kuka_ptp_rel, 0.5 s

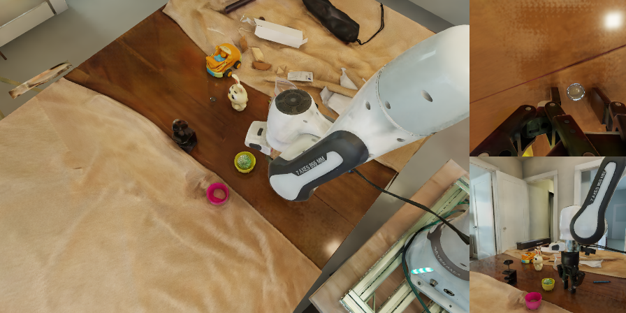R joints 45 16 -22 -147 19 161 -69, 418 149 12, 0 1 -100, -97 26 1, 39. Camera 186 478 896, 36 -28 -89, -65 -76 -2

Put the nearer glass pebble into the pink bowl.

PTP_REL {A1 0.35, A2 0.07, A3 -0.23, A4 0.04, A5 -0.27, A6 0.01, A7 0.42}
GRIP(0.0)
